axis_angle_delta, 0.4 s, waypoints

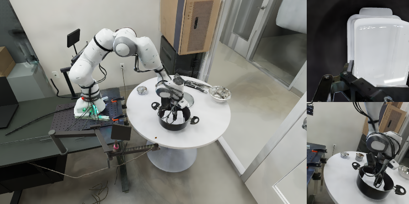R 569 -142 61, 1 5 -100, 24 97 5, 82. Camera 214 -983 1022, 17 72 -67, 97 -22 0

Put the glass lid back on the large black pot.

position: 0.6 1.3 9.0; rotation: -0.04 0.99 -0.15 0.4; gripper: 8.2
